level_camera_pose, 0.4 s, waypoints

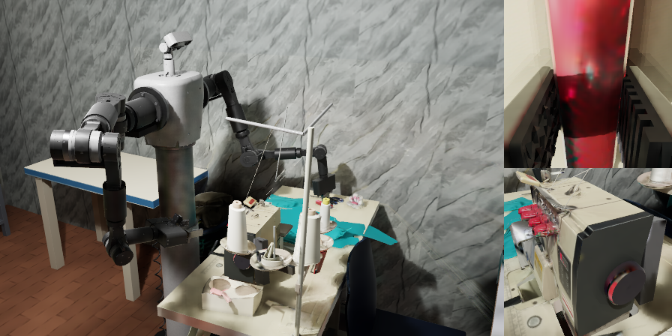R -202 712 1359, 76 19 62, 63 2 -78, 79. L 381 963 2105, 13 98 -12, 71 -1 71, 21. Camera 984, 0 34 94, 100 0 0
R450678590576519562563502422079 L595741776513598488571499571021

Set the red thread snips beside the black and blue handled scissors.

R467661555575511565566500425080 L595741776512598488571500570000
